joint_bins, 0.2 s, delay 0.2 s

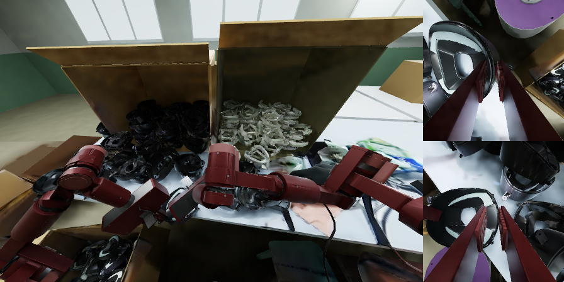R joints 15 92 20 -102 41 92 46, 535 99 850, 43 36 -83, 67 -74 3, 14. L joints 4 68 -48 -113 116 -108 -103, 460 197 802, 3 -31 -95, -61 75 -27, 12. Base. Camera 320 -1 1306, 74 2 -67, 1 -100 -2

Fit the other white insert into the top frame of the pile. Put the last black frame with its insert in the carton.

133 119 137 118 138 135 126 45 120 132 125 126 121 120 120 0 128 128 128
